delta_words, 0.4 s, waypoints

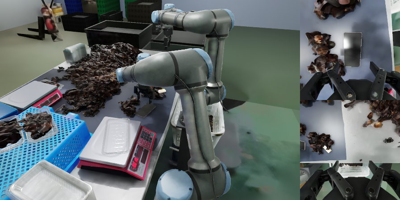R 142 510 1488, 0 100 0, 30 0 95, 88. L -34 710 1023, 0 100 -1, 85 -1 -52, 87. Camera 800, 0 56 83, 100 0 0

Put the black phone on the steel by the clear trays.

R right 0 L right 9 down 53 away 18 cw 1 open 1
